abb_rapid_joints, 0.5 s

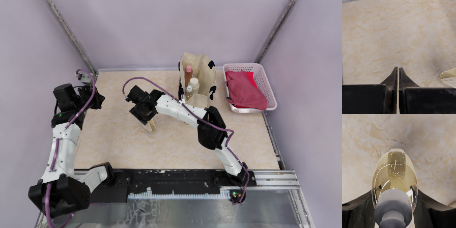R joints 58 129 119 -52 4 4, 287 129 123, 29 37 -88, 79 -61 1, 49. L joints 15 61 54 -21 24 12, 338 329 251, 88 -19 -44, -21 -98 0, 0. Camera -111 -22 854, 50 3 -86, 0 -100 -3
T_ROB_R: MoveAbsJ [57.6,128.6,118.6,-52.1,3.8,3.7], vmax, fine, tool0;
T_ROB_R: g_MoveTo 49.1;
T_ROB_L: MoveAbsJ [15.1,60.6,53.9,-21.1,23.9,12.4], vmax, fine, tool0;
T_ROB_L: g_MoveTo 0.0;

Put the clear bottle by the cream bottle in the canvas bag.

T_ROB_R: MoveAbsJ [54.5,115.8,131.2,-68.6,9.6,7.9], vmax, fine, tool0;
T_ROB_R: g_MoveTo 5.8;
T_ROB_L: MoveAbsJ [15.1,60.6,53.9,-21.2,23.9,12.4], vmax, fine, tool0;
